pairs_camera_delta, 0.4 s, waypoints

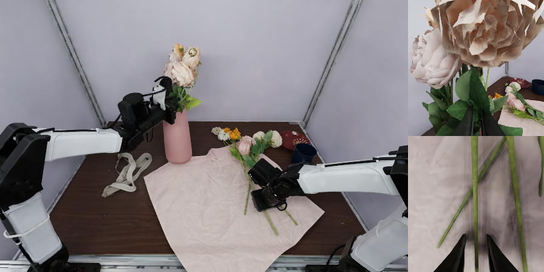R 207 248 708, -8 53 84, 96 -17 20, 34. L -91 -132 695, 62 -57 54, 78 52 -35, 8. Camera 667, 1 -77 -64

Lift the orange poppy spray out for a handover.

R: position x=+0 y=+0 z=+1 rotation rx=+0.1 ry=-0.1 rz=+0.1 | L: position x=+2 y=+11 z=+7 rotation rx=+0.9 ry=-1.3 rz=+1.6 grip=-8
